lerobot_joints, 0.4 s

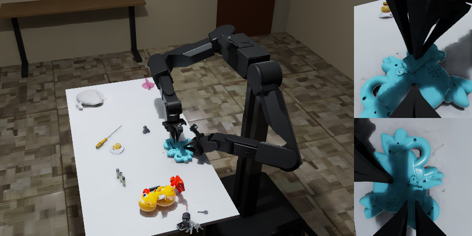R joints -69 11 94 -92 -69 5 69, 370 89 60, 1 25 -97, 100 -4 0, 10. L joints 0 -45 -38 118 33 2 -25, 333 130 38, 65 -60 -47, -68 -73 -1, 0. Camera 857 1492 1202, -27 -78 -56, -94 33 0
{"right_j1.pos": -69.0, "right_j2.pos": 11.1, "right_j3.pos": 93.6, "right_j4.pos": -91.6, "right_j5.pos": -68.9, "right_j6.pos": 4.7, "right_j7.pos": 68.9, "right_grip.pos": 10, "left_j1.pos": 0.2, "left_j2.pos": -44.7, "left_j3.pos": -37.8, "left_j4.pos": 118.1, "left_j5.pos": 33.4, "left_j6.pos": 2.2, "left_j7.pos": -25.3, "left_grip.pos": 0}

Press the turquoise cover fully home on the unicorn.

{"right_j1.pos": -68.5, "right_j2.pos": 11.2, "right_j3.pos": 94.3, "right_j4.pos": -91.1, "right_j5.pos": -68.2, "right_j6.pos": 4.6, "right_j7.pos": 67.7, "right_grip.pos": 11, "left_j1.pos": -0.7, "left_j2.pos": -45.1, "left_j3.pos": -38.8, "left_j4.pos": 115.7, "left_j5.pos": 33.5, "left_j6.pos": 2.1, "left_j7.pos": -26.3, "left_grip.pos": 0}
